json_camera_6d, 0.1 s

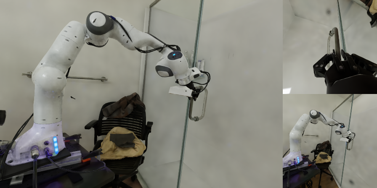R 323 28 915, 47 64 61, -70 -14 70, 30. Camera 518, 7 -99 -12
{"arm": {"position": [0.323, 0.028, 0.915], "rotation": [-0.529, 0.759, -0.380, -0.704, -0.143, 0.695], "gripper": 0.030}}

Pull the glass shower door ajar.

{"arm": {"position": [0.324, 0.027, 0.914], "rotation": [-0.528, 0.760, -0.380, -0.705, -0.143, 0.695], "gripper": 0.000}}
